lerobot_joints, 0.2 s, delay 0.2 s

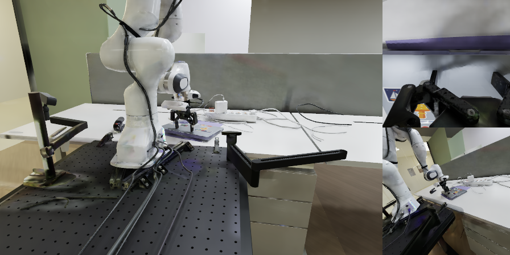R joints -8 24 0 -156 6 186 5, 394 -69 28, 10 -4 -99, 33 94 0, 84. Camera -780 -333 438, 93 18 -31, 19 -98 0
{"j1.pos": -7.7, "j2.pos": 23.9, "j3.pos": 0.3, "j4.pos": -156.4, "j5.pos": 6.0, "j6.pos": 185.9, "j7.pos": 5.3, "grip.pos": 100}

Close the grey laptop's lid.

{"j1.pos": -8.7, "j2.pos": 27.5, "j3.pos": 1.0, "j4.pos": -155.6, "j5.pos": 5.5, "j6.pos": 189.6, "j7.pos": 4.7, "grip.pos": 100}
